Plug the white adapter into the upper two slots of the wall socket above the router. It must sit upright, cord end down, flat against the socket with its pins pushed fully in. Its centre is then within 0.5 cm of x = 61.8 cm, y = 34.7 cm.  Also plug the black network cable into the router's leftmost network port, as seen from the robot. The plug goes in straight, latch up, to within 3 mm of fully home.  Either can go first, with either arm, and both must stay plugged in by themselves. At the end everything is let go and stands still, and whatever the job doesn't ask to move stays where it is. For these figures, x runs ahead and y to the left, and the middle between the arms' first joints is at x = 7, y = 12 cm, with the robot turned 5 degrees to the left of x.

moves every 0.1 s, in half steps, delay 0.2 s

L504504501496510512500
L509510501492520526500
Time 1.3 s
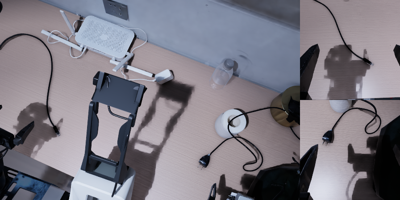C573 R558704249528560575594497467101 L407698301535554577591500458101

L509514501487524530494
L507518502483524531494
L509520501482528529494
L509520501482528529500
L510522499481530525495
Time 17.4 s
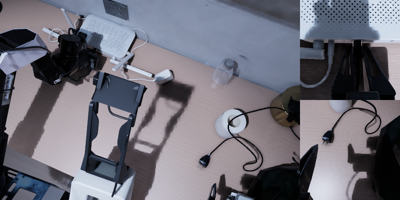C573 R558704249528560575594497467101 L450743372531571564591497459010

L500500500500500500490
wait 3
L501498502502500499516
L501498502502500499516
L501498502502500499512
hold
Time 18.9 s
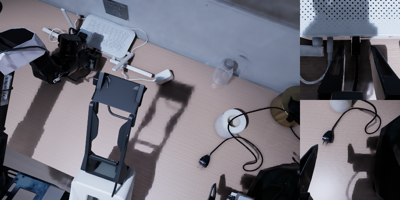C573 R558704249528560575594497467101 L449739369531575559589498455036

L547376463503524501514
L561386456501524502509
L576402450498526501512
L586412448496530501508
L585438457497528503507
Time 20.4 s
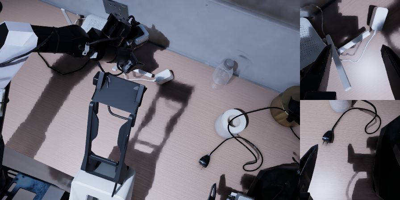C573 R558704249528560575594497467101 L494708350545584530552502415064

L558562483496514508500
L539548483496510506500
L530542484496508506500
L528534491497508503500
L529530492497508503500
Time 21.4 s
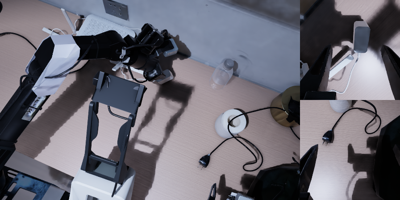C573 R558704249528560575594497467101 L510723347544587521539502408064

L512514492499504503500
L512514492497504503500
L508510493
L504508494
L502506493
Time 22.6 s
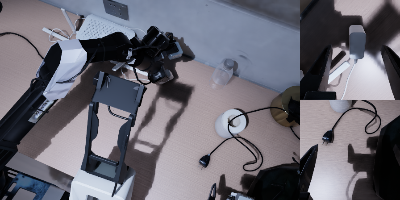C573 R558704249528560575594497467101 L513725346544588519537501407064

L502526499504500501491
L506548500507500502491
L503546497503500503494
L504542501501500502491
L504538505503500501492
L503534508
L501528502
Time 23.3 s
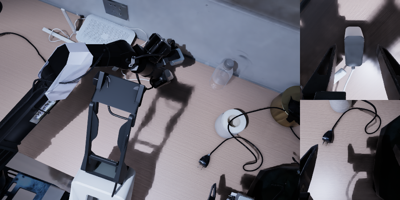C573 R558704249528560575594497467101 L515733346544587521537504407048

L501524504501500502493
L502520506501498502493
L502520506
L501520504
L501522504
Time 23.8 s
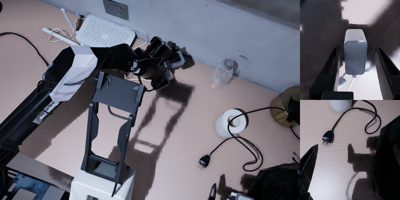C573 R558704249528560575594497467101 L516738346543588521537504407042

L501520504
L499512504500500500470
L499506504500500500470
L500502506502500499483
L499500504502500499484
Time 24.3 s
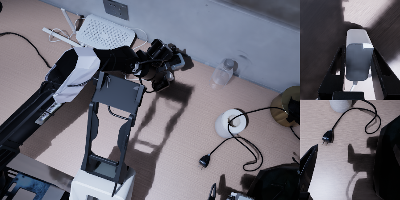C573 R558704249528560575594497467101 L516741346543588521537504407028

L499500504500498500484
L499500504500498500484
L499500504
hold
hold
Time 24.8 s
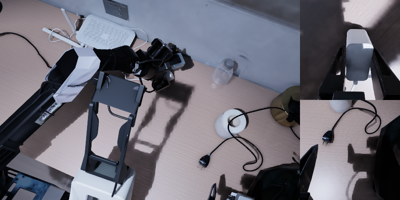C573 R558704249528560575594497467101 L516741346543588521537505407028

hold
L483488480499508498490
L465476457499516498490
L461470452496516501490
L463470453497516499490
L464476449499520496490
L461480446499520496490
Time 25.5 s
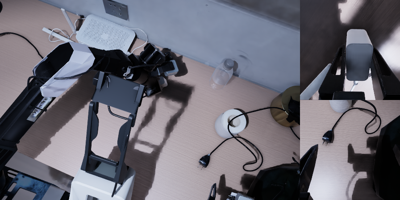C573 R558704249528560575594497467101 L509740339544589515527504404028

L459480446499518496490
L458482444499520496490
L463484447499520496490
L479496467499510496490
L492510484499504496490
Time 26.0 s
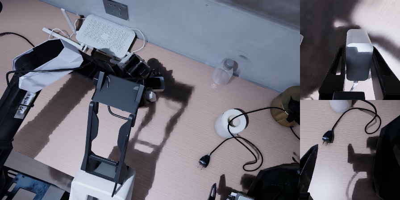C573 R558704249528560575594497467101 L498740325546589505509501400028

L500512494
L501510496
L501506496500502500514
L501504496500502500508
L501502496
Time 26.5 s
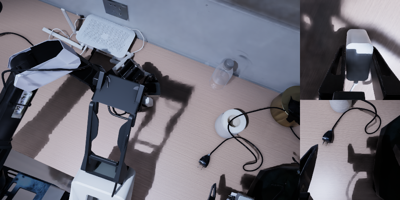C573 R558704249528560575594497467101 L497741323548588505507501400030

hold
hold
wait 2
L499502498499500517500
L501502497499500534500
L510498499497500537500
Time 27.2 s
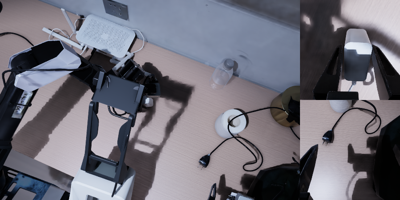C573 R558704249528560575594497467101 L496742323543590504507501400036

L513502496497502537500
L510508492496502539500
L510512491497502541500
L509516489498504526500
L506522487499504511500
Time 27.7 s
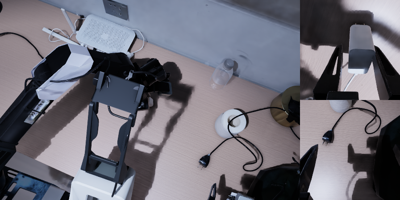C573 R558704249528560575594497467101 L497739324511599502508502400036

L501518489499502504476
L499504496501500502476
L500498500500498500483
L500498500500500500483
L500498500500500500483
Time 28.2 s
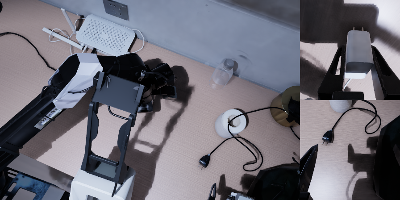C573 R558704249528560575594497467101 L498742322506600502507501400029

L487476498507490489490
L474452498514480479490
L460430501516476473490
L460412507520474470490
L464406512521474468490
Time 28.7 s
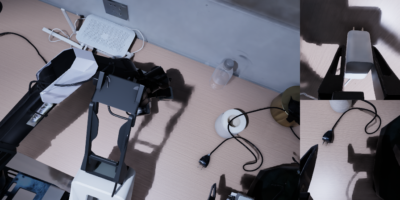C573 R558704249528560575594497467101 L493740320514599509517507402029

L465410509521474468490
L456418513521474468490
L453422516519476468490
L440426528520474470490
L434428535520474470490
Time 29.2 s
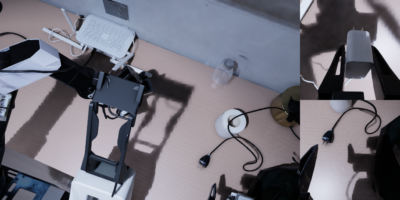C573 R558704249528560575594497467101 L484724322532590531540517410029

L431440540518476473490
L431448546516478478490
L435456545515480480490
L441460551516480478490
L443462557516478478490
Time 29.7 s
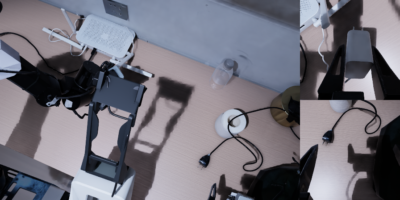C573 R558704249528560575594497467101 L469712330541577549559519421029

L452470552513480483490
L463474561515480482490
L473476570516478478490
L478486556512482485490
L488494559513482487490
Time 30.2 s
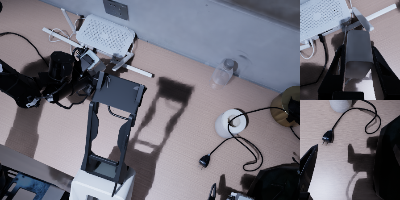C573 R558704249528560575594497467101 L460705343546562564573515433029

L499496568513482483490
L502502563512484485490
L505504566510484486490
L509504573511482484490
L509502566512482485490
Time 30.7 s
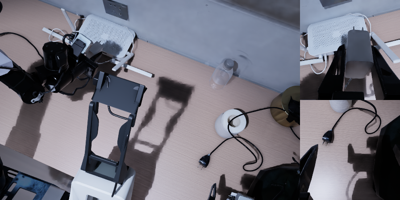C573 R558704249528560575594497467101 L460703357544549575583510445029

L511508564510484486490
L513512563510486486490
L511510559511486488490
L507512540506492494490
L506512532504494494490
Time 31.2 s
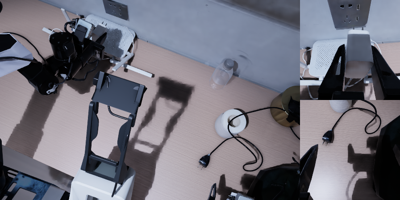C573 R558704249528560575594497467101 L463703372539536585590503457029

L506508532504494494490
L508506529504494494490
L504506524503496497490
L503504522503496497490
L502502520503496497490
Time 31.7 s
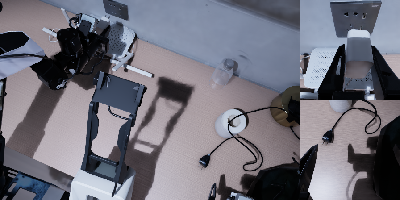C573 R558704249528560575594497467101 L465705378536532587592501461029

L504502518503496497490
L502500518503496497490
L501500516503496497490
L500498513
L498498507
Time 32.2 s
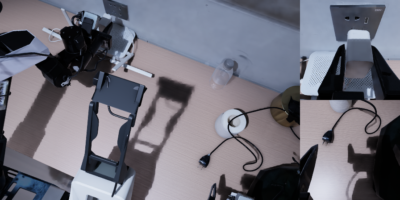C573 R558704249528560575594497467101 L466706381535530589593500463029

L497496505
L497496505
L497494505
L497494505
L499496503
L499496503
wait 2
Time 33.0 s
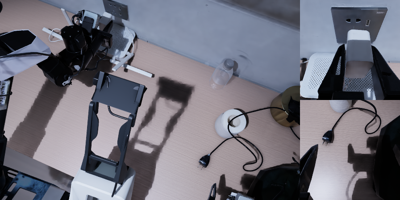C573 R558704249528560575594497467101 L466706382535529589593500464029

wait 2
L500504506504500499490
L502508512
L501514515504498501490
L503516508
L503516508503500501490
L501514510504500501490
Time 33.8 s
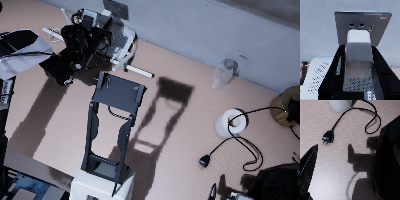C573 R558704249528560575594497467101 L466706385534526591594499465029

L502512512
L501516510503500503490
L502512506
L501508502
L502504499
